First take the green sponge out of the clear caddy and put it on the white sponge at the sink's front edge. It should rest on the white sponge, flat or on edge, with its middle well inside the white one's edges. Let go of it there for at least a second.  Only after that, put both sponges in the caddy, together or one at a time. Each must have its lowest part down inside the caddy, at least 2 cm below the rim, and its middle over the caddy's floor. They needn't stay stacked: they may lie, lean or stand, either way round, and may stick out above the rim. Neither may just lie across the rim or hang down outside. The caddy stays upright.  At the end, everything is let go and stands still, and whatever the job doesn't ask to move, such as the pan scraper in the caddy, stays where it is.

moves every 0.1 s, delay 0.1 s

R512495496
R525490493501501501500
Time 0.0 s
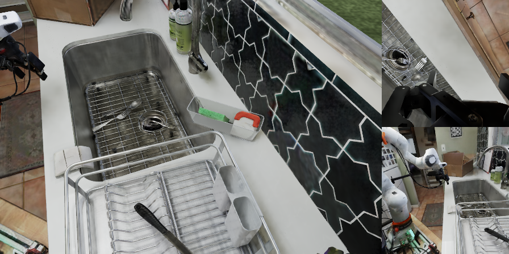C550 R374652430521597513405516528088e324545316

R538484489
R546479487501501501500
R547476486501501501500
R534480489
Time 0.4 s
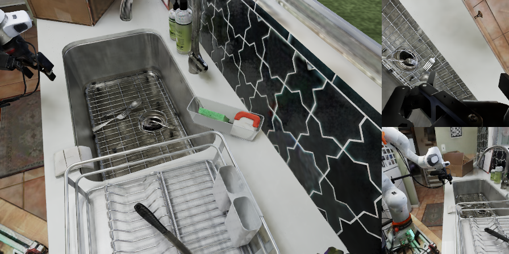C550 R384649427520597514406515530088e325545315

R533480489500500502500
R533481489
R539479488501500503500
R533482490
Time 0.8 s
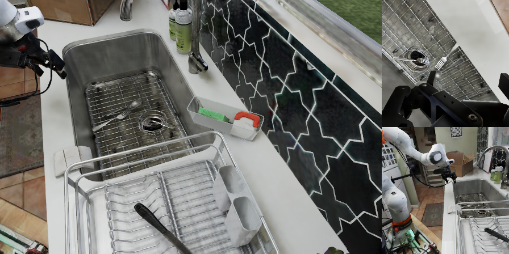C550 R394645424520597514406515532088e327545315

R535484490
R536485490501500503500
R541484490
R535487493
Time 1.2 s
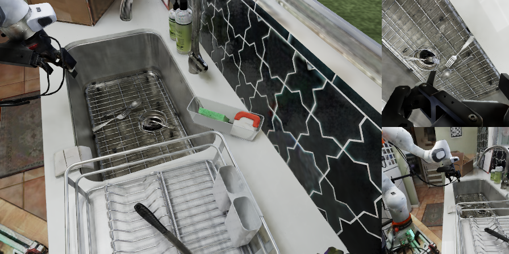C550 R405640420519597515407513533088e328545314

R537488493500500503500
R539489493
R544488492500500503500
R537490494
